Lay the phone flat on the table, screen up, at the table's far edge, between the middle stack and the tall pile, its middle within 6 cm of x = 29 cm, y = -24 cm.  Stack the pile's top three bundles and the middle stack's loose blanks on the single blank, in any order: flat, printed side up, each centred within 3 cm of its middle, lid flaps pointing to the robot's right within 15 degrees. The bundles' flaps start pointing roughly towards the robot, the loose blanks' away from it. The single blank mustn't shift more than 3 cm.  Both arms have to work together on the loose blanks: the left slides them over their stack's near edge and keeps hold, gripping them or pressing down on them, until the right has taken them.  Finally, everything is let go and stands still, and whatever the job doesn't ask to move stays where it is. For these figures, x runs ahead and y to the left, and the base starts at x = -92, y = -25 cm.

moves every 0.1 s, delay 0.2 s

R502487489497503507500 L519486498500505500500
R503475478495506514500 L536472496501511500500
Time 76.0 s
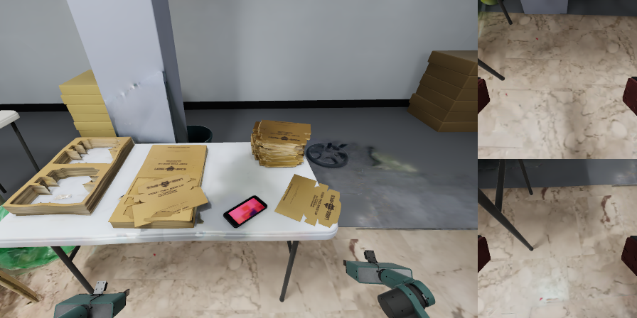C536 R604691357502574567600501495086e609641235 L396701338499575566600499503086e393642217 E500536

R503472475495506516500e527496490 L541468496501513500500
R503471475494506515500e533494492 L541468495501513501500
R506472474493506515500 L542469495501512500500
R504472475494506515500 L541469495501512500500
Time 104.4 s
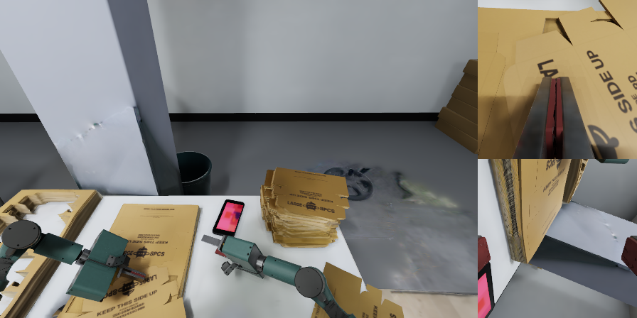C536 R474647344413519546472405487086e571634246 L435658328574567502504499400000e378632257 E500536

R462502487489503507500e481492498
R470501489491502505500e485493498
R476500491494501504500e488494499
R483499493496501503500e492496499
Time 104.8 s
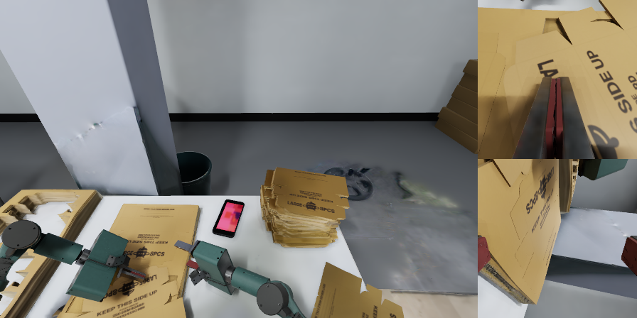C536 R458648339413519546481402505086e563631245 L435658328574567502504499400000e378632257 E500536

R491499496497501502500e496498499
R497500498e498499499
hold
hold
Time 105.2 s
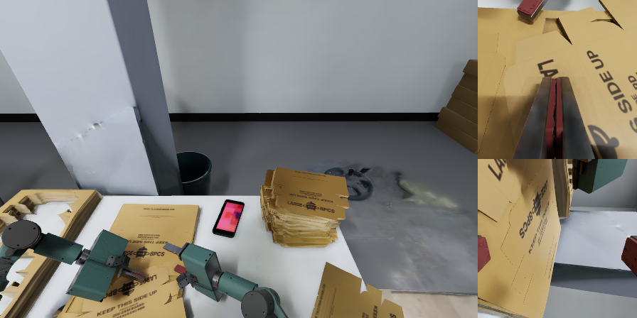C536 R453648338413518547485402509086e560629245 L435658328574567502504499400000e378632257 E500536

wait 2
R500501500
R500502500
R500503500
R500503501
R500503501
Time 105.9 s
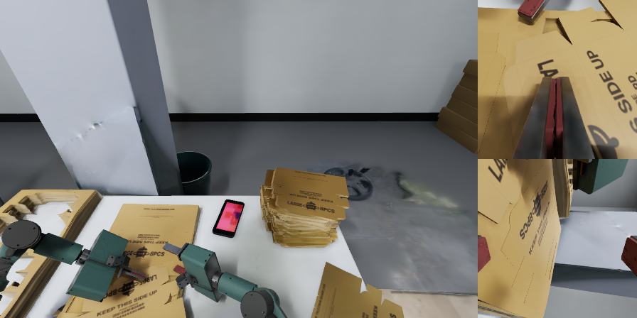C536 R453648338413518547485402509086e560629245 L435658328574567502504499400000e378632257 E500536

R500502500
R500503500
R500504500
R500500500
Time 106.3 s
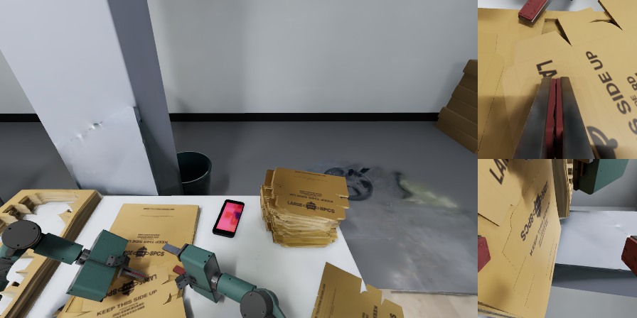C536 R453649338413517547486401509086e560629246 L435658328574567502504499400000e378632257 E500536

R500500500
hold
hold
L500502500
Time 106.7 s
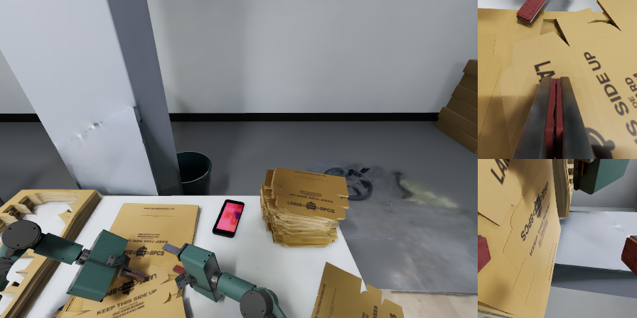C536 R453649338413517547485401509086e560629246 L435658328574567502504499400000e378632257 E500536

L500503500
L500503500
L500503500
L500503500
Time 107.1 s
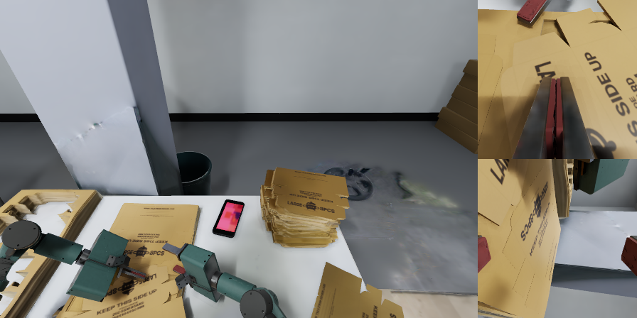C536 R453649338413517547485401508086e560629246 L435658328574567502503499400000e378632257 E500536

L500503500
L500503500
L500503500
L500502500
